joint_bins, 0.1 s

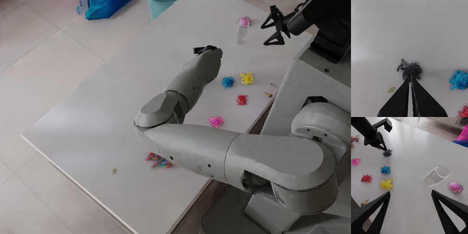R joints -36 -97 81 106 -64 6 19, 418 -476 146, 57 48 -67, 64 -77 0, 89. L joints 63 8 -100 -77 113 41 -53, 532 -184 38, 27 -10 -96, -61 -78 -9, 4. Camera 21 564 1209, 34 -40 -85, -76 -65 0

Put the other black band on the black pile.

128 128 128 128 128 128 128 254 128 127 127 129 127 128 129 3
